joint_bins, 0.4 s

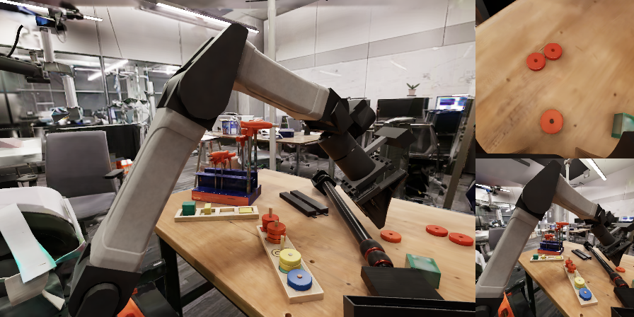R joints -11 121 101 -36 24 28, 489 -143 48, 43 -50 -76, -73 -68 3, 56. Camera -11 -314 276, 63 75 -21, 76 -64 -3

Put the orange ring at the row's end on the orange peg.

127 131 129 131 127 127 192
